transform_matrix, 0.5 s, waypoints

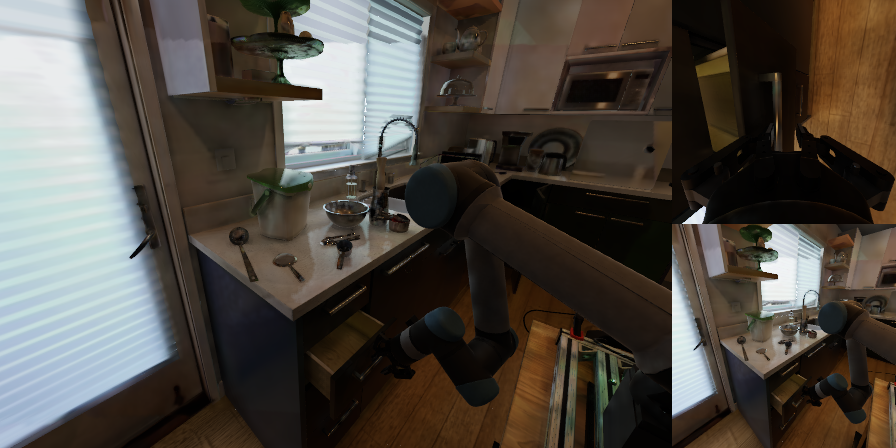R 518 64 -232, 53 0 -85, -85 0 -53, 35. Camera 238 585 432, 62 -69 -37, -74 -67 2
matrix: -0.003 -0.848 0.531 0.518 -1.000 0.003 -0.001 0.064 0.000 -0.531 -0.848 -0.232; gripper: 0.035

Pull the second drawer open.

matrix: -0.002 -0.876 0.482 0.481 -1.000 0.001 -0.002 0.064 0.001 -0.482 -0.876 -0.231; gripper: 0.034
